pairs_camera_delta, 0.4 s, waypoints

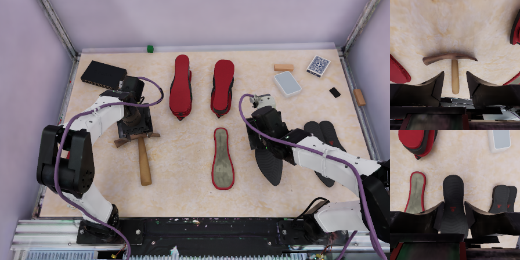R 222 19 975, -1 -26 97, 97 -22 -5, 57. L -194 18 1016, -1 24 97, 98 -18 6, 61. Camera 956, -3 -49 -87

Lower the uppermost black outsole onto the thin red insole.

R: position x=-130 y=-6 z=+8 rotation rx=+2.0 ry=-1.9 rz=+12.1 grip=-27 | L: position x=+0 y=+0 z=+0 grip=-1
